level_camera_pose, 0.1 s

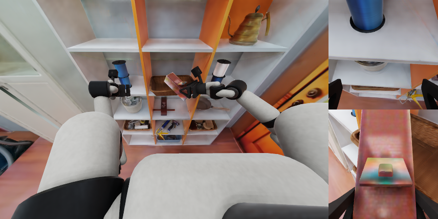R 119 306 469, -70 40 60, 65 1 76, 62. L -270 341 497, -4 58 81, 100 -1 6, 89. Base. Camera 126, 0 72 70, 100 0 0
R530577367430540560565501576062 L432585374496558581600499506089 B500500500

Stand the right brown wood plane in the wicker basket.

R527572374434535566571501571040 L432585374496558581600499506090
